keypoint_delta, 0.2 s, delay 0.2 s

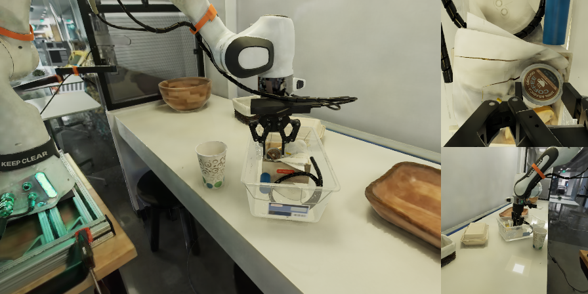R 139 329 605, 3 100 0, -98 3 18, 49. Camera 410, -2 46 89, 100 5 0

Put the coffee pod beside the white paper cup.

R499484495488501501511500498
